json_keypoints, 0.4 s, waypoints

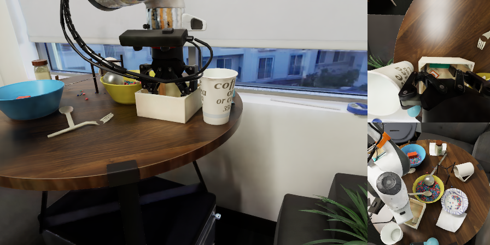R 532 -57 29, -6 -5 -100, -39 92 -3, 71. Camera 153 -481 245, 64 64 -42, 70 -72 -2
{"arm": {"points": [539.4, -50.6, 148.1, 550.0, -98.8, 29.7, 514.8, -14.9, 27.3]}}

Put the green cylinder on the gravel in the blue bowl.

{"arm": {"points": [535.2, -49.4, 148.7, 545.9, -95.4, 29.4, 511.5, -11.8, 28.4]}}
